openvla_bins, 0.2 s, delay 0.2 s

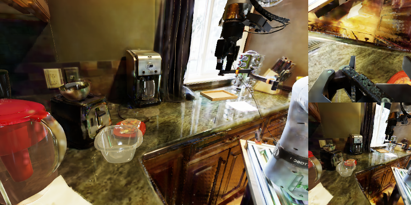R 273 -130 584, -11 96 24, -75 8 -66, 76. Camera 416, 3 -92 -38

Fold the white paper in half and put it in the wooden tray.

141 120 145 130 134 129 204
